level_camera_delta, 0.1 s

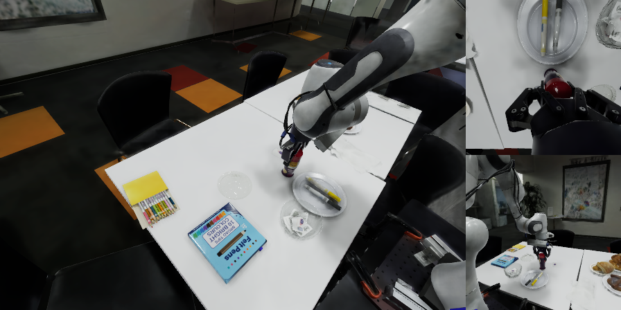R 252 530 519, 0 100 0, -72 0 -69, 60. Camera 607, 5 71 70, 100 -8 0

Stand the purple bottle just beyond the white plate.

R501501500500501499514
